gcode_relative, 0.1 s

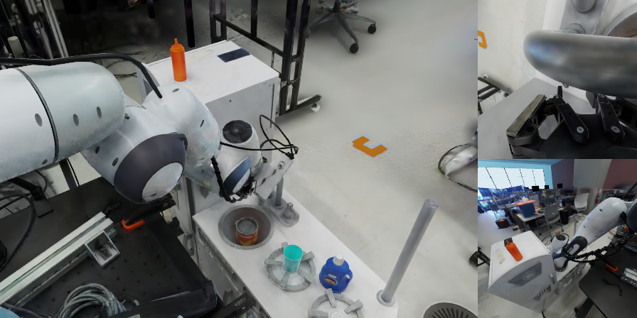R 672 307 58, 31 24 -92, -88 -30 -37, 45. Camera 190 -365 924, 40 62 -67, 84 -54 0

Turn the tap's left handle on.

G91 G1 X-0.2 Y0.0 Z-0.3 A0.0 B0.0 C0.0 S45.4
